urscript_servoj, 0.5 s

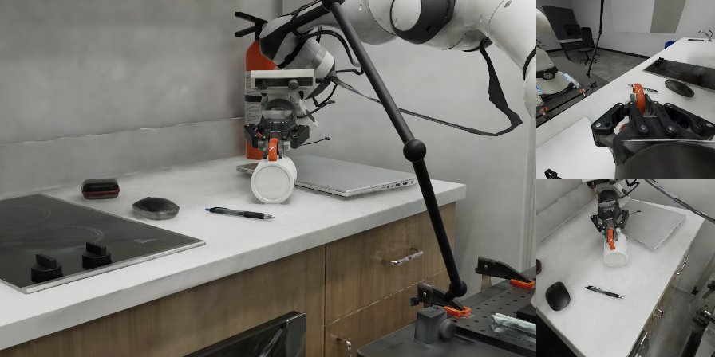R joints -14 57 8 -60 39 63 43, 577 94 94, -60 72 -35, 77 64 -1, 22. Camera -412 1067 316, 70 -68 -20, -70 -72 0
servoj([-0.2529, 0.9929, 0.1415, -1.0509, 0.6726, 1.0960, 0.7584])
rq_move(186)

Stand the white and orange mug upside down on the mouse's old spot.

servoj([-0.0962, 0.5367, 0.0513, -1.5597, 0.4847, 1.5536, 0.6889])
rq_move(185)
